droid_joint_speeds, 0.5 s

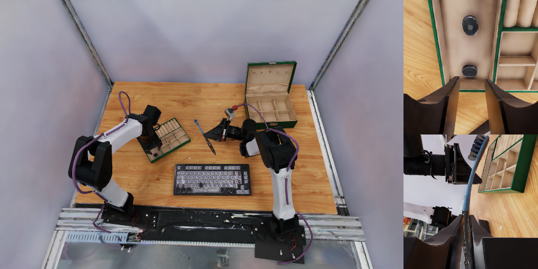R joints 22 131 59 77 -60 75, 360 17 98, 13 99 4, 32 -1 -95, 8. L joints -12 92 58 -47 -11 -51, 280 254 48, 19 16 -97, 65 -76 0, 31. Camera -146 -47 954, 50 9 -86, 13 -99 -3

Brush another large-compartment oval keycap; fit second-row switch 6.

[0.00, 0.00, 0.00, 0.00, 0.00, 0.00, 1.00, 0.00, 0.00, 0.00, 0.00, 0.00, 0.00, 0.64]
